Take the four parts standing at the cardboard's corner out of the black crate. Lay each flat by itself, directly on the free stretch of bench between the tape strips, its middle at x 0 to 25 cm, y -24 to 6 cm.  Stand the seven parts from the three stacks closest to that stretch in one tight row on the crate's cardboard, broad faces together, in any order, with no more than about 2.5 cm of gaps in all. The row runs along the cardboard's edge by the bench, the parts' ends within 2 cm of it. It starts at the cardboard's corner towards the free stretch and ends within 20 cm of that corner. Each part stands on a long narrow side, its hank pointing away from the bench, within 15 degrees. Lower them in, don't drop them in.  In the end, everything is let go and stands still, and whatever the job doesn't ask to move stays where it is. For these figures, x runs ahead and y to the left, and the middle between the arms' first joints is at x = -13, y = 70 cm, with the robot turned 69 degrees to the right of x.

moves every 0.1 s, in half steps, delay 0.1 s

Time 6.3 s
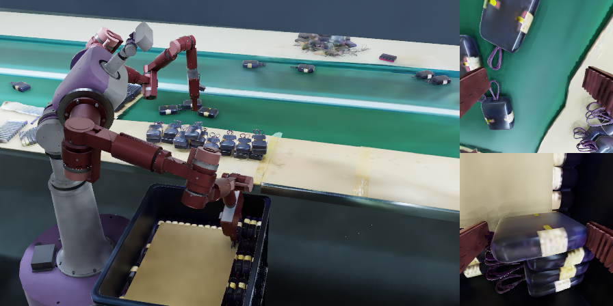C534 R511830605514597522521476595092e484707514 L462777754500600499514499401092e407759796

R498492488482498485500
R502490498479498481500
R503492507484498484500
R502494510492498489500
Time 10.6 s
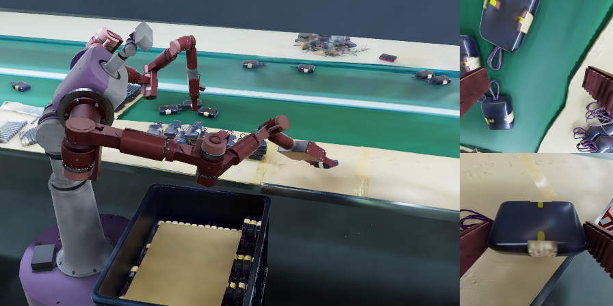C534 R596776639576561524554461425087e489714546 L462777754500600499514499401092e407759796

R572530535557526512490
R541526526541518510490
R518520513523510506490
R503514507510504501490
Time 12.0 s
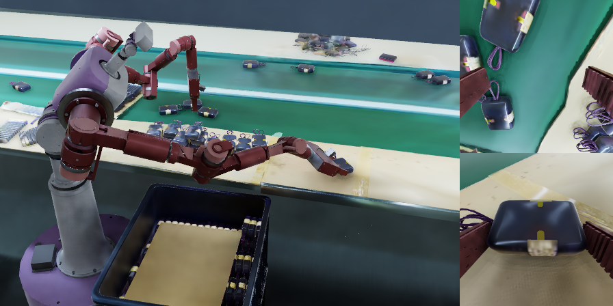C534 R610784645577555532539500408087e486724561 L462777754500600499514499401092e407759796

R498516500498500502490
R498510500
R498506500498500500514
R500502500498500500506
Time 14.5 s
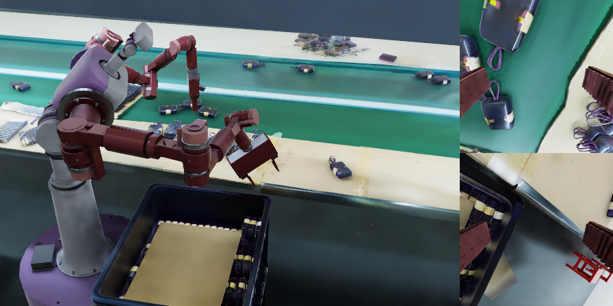C534 R533774614539590520582456538093e483689513 L462777754500600499514499401092e407759796

R411512460478422509500
R443544475483426506500
R473574490490428502500
R488596500495444503500
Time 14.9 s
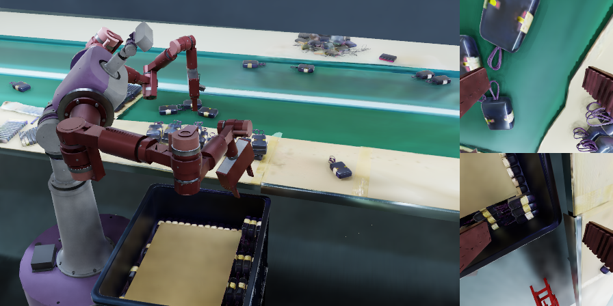C534 R517781608522595524544469584093e478689504 L462777754500600499514499401092e407759796

R500606502500462502500
R503604507500478500500
R507596509500492502500e514542526
R507584509e514536528
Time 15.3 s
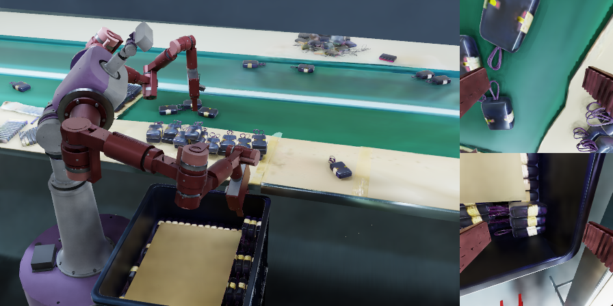C534 R517802608515595528521470593093e480700505 L462777754500600499514499401092e407759796

R507576509
R505564507
R503554505
R501544504
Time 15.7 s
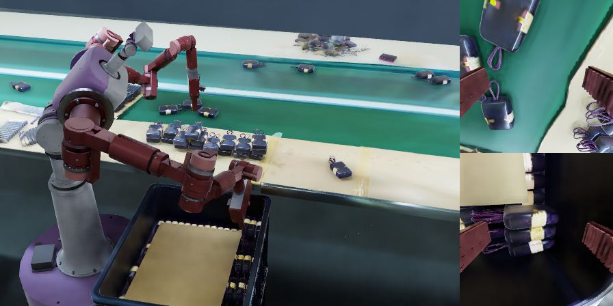C534 R519817610514595528521470593093e482708509 L462777754500600499514499401092e407759796

R498534502
R498522500
R500514500
R500506502
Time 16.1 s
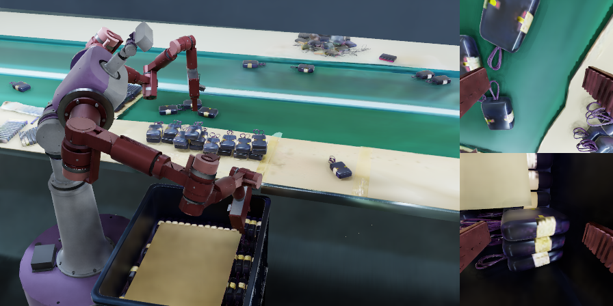C534 R519823610514595528521470593093e482711511 L462777754500600499514499401092e407759796

hold
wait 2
R502504500
R502508502
R501516504
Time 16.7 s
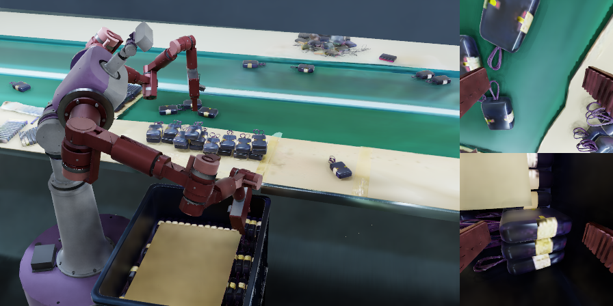C534 R519825610514595528521470593093e482712512 L462777754500600499514499401092e407759796

R503522505
R501524504
R501522504
R500518498
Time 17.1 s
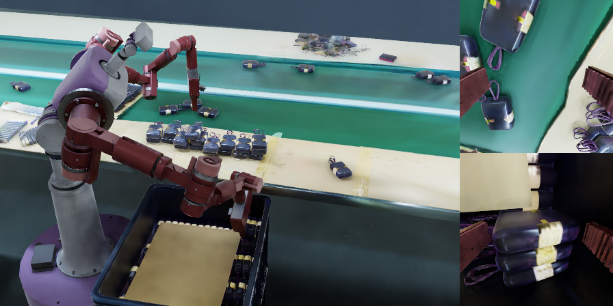C534 R520829611514595528521470593093e482715513 L462777754500600499514499401092e407759796

R499512494
R496504483
R496498473
R495496467494500501500
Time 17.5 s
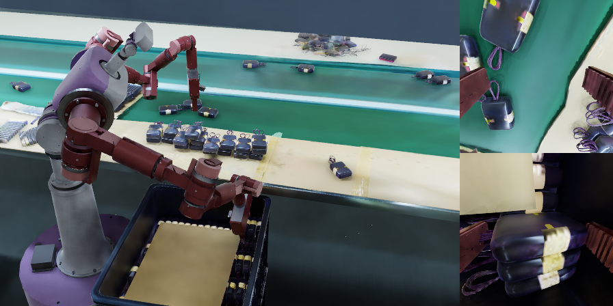C534 R519831609514595528521469593093e482715513 L462777754500600499514499401092e407759796

R493496465488500502500
R494494471484500496500
R496494475483500491500
R498492488482498485500
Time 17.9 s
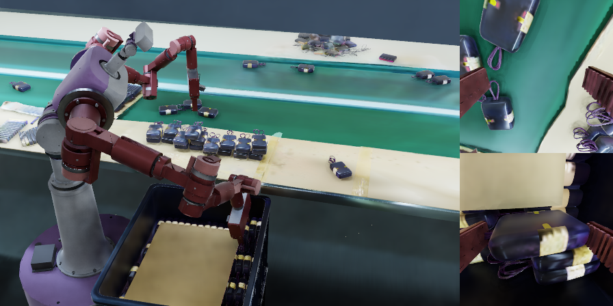C534 R518831602515597519521478595093e482712512 L462777754500600499514499401092e407759796

R500490498479500481500
R501492506484498484500
R503494509492498489500
R501498504495500493500
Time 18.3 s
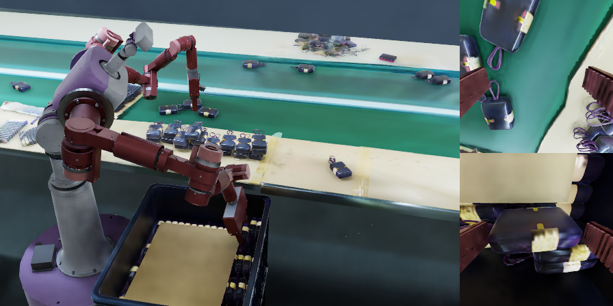C534 R518829601526596507519488597093e485709519 L462777754500600499514499401092e407759796

hold
hold
hold
hold
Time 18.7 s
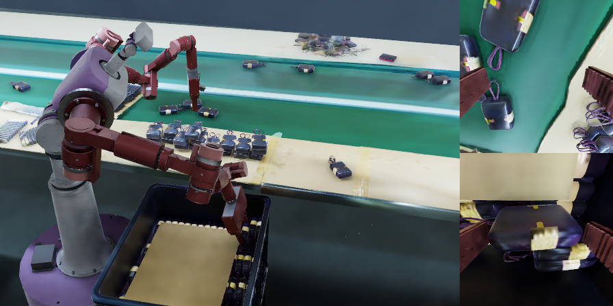C534 R518829601528596505519489598093e486709521 L462777754500600499514499401092e407759796

R498504500495500491500
R498508500489500482500
R498510502484500473500
R498510502479502465500
R495508503482502471500
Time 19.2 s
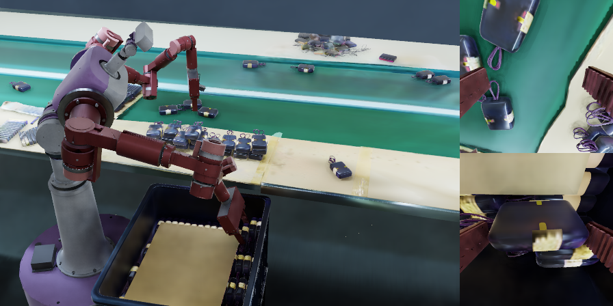C534 R519830601544590495520496598093e487711528 L462777754500600499514499401092e407759796

R497506506487500478500
R499504504494500489460
R497504504498500498460
R498502502500500500460
